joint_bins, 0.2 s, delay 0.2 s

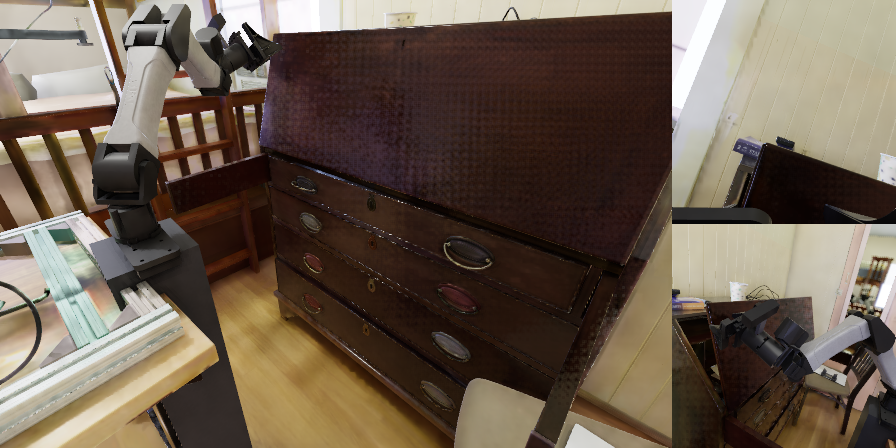R joints 45 137 101 66 39 -41, 534 350 274, 92 3 39, -11 -94 33, 74. Camera -76 -588 303, 59 65 -49, 73 -68 -2

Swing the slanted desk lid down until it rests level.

133 119 114 133 133 122 255
